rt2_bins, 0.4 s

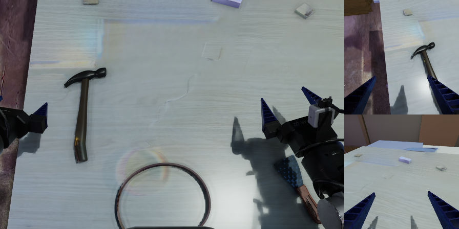R 439 -312 192, 93 27 -25, 28 -96 1, 103. L 424 286 178, 76 -15 -63, -16 -99 3, 103. Camera 146 -5 902, 33 -6 -94, -1 -100 6

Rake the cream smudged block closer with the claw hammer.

0 128 128 128 128 128 128 0 89 68 104 137 169 169 0
